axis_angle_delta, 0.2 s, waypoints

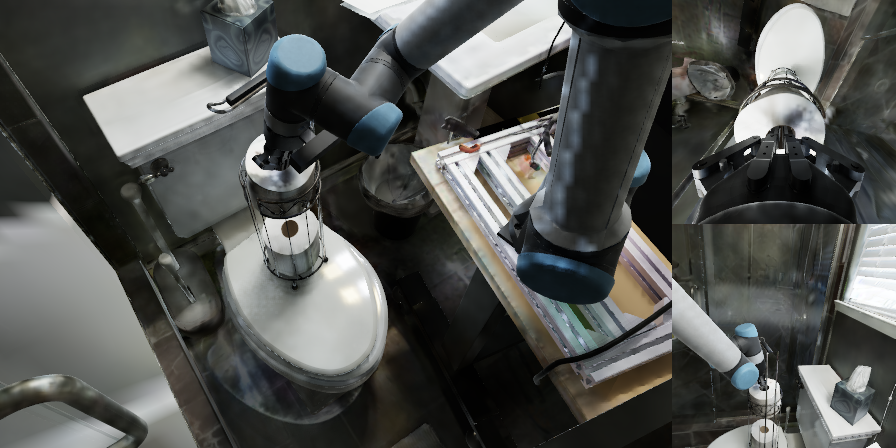R 424 271 472, 28 -2 -96, -6 100 -4, 6. Camera -82 593 1162, 41 -37 -84, -67 -74 0

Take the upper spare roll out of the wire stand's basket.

position: -1.0 0.1 5.4; rotation: 0.07 -0.99 0.11 4.1; gripper: 4.6
